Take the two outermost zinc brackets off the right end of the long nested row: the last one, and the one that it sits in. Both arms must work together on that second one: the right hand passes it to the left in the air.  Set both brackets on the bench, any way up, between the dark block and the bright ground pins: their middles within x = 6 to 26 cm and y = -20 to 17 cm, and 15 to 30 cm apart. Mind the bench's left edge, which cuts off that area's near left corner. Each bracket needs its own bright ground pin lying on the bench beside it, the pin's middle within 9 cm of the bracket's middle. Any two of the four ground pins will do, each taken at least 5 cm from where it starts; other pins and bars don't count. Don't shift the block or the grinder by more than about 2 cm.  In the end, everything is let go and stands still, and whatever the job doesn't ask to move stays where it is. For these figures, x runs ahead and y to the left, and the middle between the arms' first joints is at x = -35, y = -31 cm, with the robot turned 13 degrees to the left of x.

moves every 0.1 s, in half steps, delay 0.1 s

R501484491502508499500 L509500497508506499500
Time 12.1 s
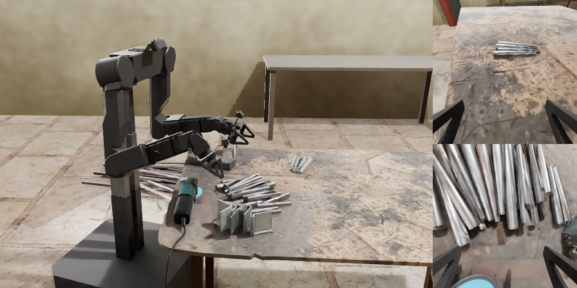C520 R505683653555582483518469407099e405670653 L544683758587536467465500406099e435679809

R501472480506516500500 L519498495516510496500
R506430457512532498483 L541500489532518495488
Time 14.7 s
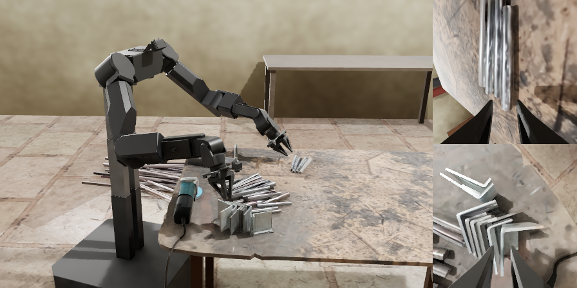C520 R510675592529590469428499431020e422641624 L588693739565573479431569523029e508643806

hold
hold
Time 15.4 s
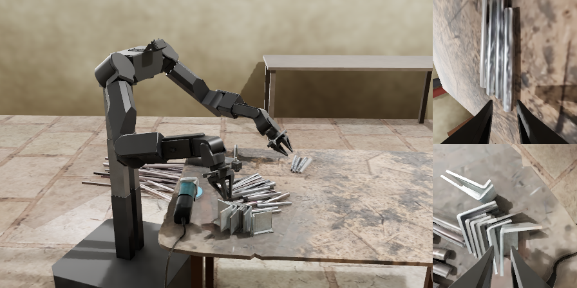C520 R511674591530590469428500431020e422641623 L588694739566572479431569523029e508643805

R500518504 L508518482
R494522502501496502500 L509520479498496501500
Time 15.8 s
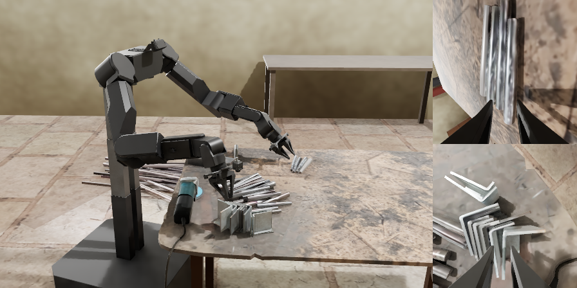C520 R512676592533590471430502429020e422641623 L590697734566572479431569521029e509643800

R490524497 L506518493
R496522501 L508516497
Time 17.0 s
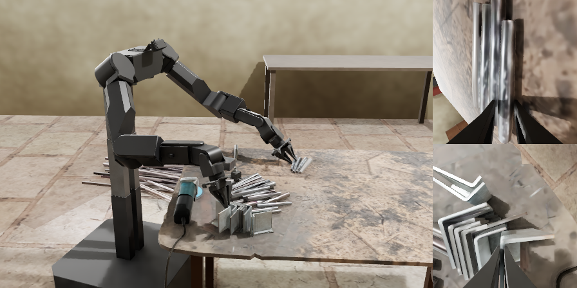C520 R511682589532589468428501430004e421641623 L593702733566572480431569521020e510642795

R498516511 L498508505501500502481
R498516511 L498508505501498502481
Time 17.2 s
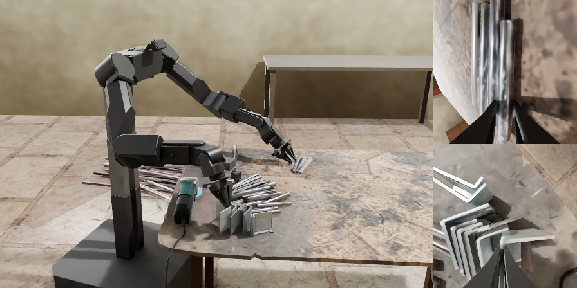C520 R511682589532589468429500430004e421640623 L593702733566572479431569521020e510642795

R495516508 L498508505500498500481
R493502505 L496498506
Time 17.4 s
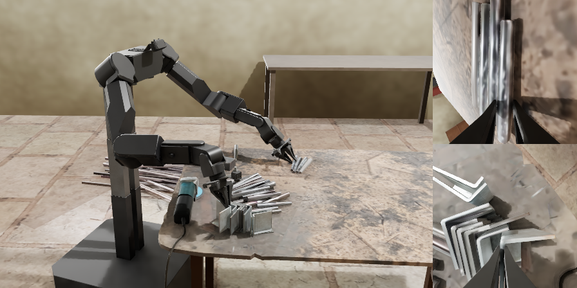C520 R511682589532589468429500430004e421640623 L593702733566572480431569521020e510642795

R490488502 L492488507
R487458499 L488472509
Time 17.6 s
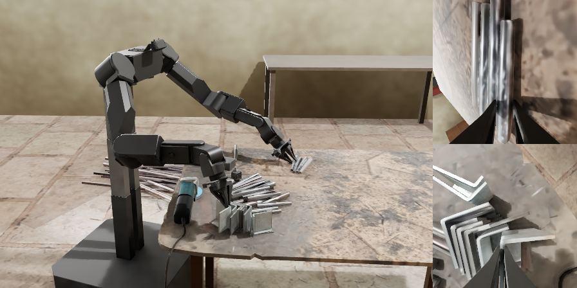C520 R510682590530590470429500430004e421640622 L592701733566573481431569522020e510642795

R491432499 L484460508
R495400493493498494496 L489456517
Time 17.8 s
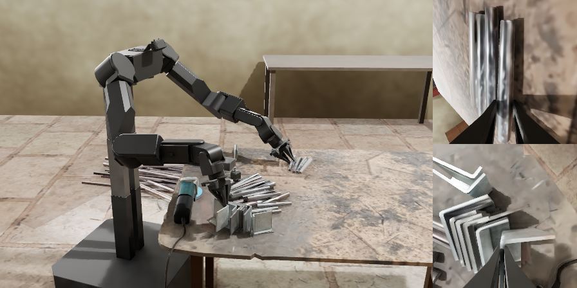C520 R507682591525593473429499430004e420639621 L588700732564574480429567523020e509643797

R502366489491498488496 L495456521496498495490
R510374488491496486496e489440464 L501466515
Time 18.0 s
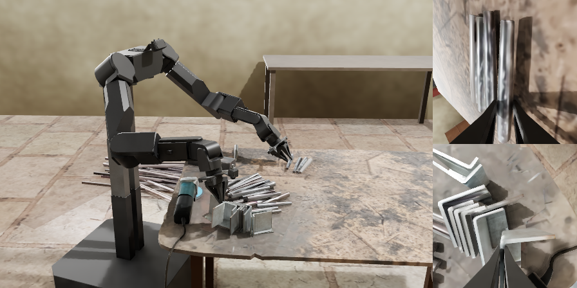C520 R505675592524594474429498430004e419636619 L587698734564574481429567523020e508644799

R516398486491496486496e493444469 L505476509496500495490
R510438492493496492496 L507484512
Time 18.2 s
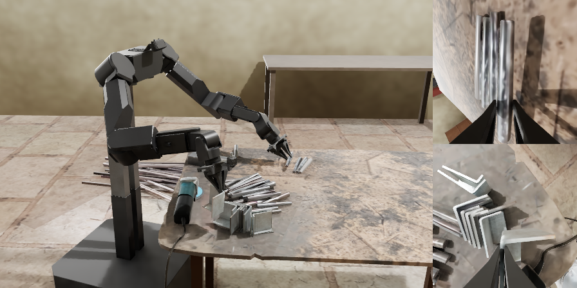C520 R505666590527592472429499430004e418632617 L587697733565574480430568523020e508644800

R511460496495498491496 L507486514
R513466500495498493496 L507486514
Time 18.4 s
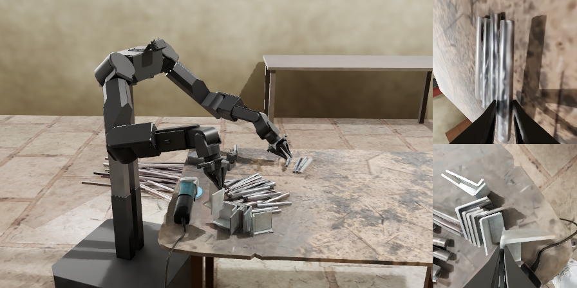C520 R505666590527592472429499430004e417631616 L587697733565574480430568523020e508644800

R513466500495498493496 L507486514
R514464497495498491496 L507490512
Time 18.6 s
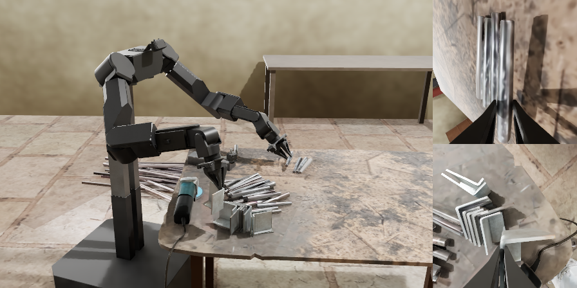C520 R505666590526592472429499429004e417631616 L587696734565573480430568522020e508644801

R514462497497498491496 L505494507
R511468496497500492496
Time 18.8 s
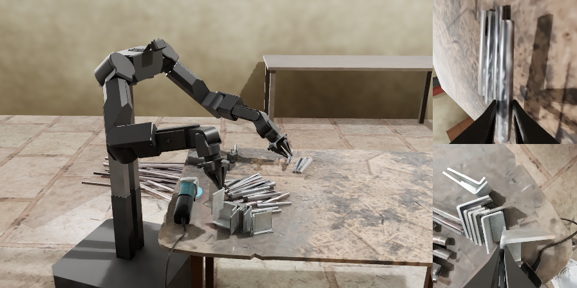C520 R506665591528592472430499429004e418630616 L588695735566573480431569522020e508644801

R504478494
R500490494
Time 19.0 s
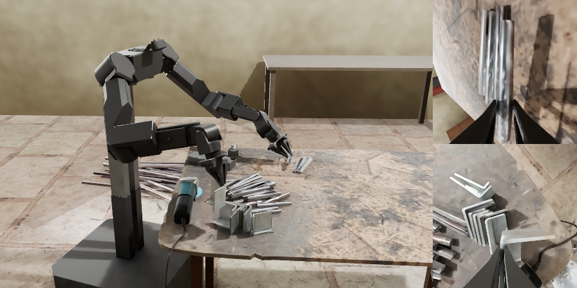C520 R507663591529591471430499429004e418630616 L588695735566573480431569522020e508644802

R499494496
R499496498
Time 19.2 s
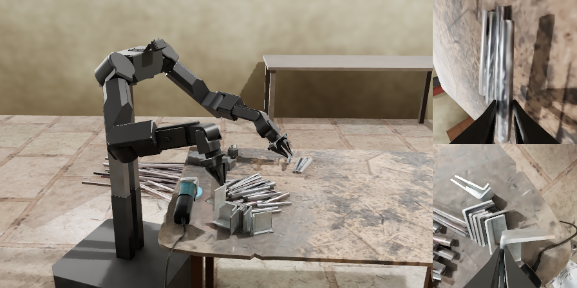C520 R507662590529591471430500429004e418630616 L588695735566573480431569522020e508644802

hold
hold
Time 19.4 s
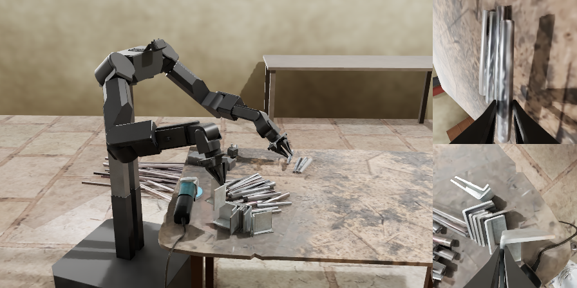C520 R507662590529591471430500429004e418630615 L588695735566573480431569522020e508644802

hold
R501500504 L485500488501498502490
R503500508 L473500478501496504490
R505500513500498500496 L442500441500496506490
